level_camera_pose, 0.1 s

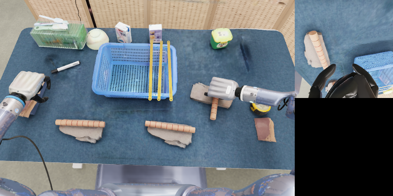R 285 795 417, 4 100 -7, -95 6 30, 21, tips -28 98 108, -49 117 133, -46 76 90, -56 72 72, -63 75 50. L -384 665 368, 43 89 12, 10 -18 98, 30, tips 22 95 112, 47 120 135, 39 78 83, 46 78 64, 56 80 46. Camera 826, -1 89 46, 100 2 0
R571699354504600493405506530021t500500500i500500500m500500500r500500500l500500500 L404666342543589512510482598030t500500500i500500500m500500500r500500500l500500500

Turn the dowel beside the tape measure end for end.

R571699354504600493405506530003 L404666342543589512510482598036t500500499i500499500
